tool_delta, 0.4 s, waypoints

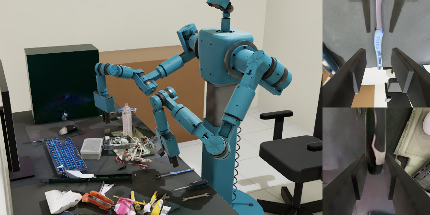R -299 787 1952, 7 100 5, 61 0 -79, 20. L 55 799 1495, 26 96 8, -34 1 94, 33. Camera 863, 0 34 94, 100 0 0

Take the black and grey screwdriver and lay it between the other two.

R491523474506500429480 L500500499499499499501
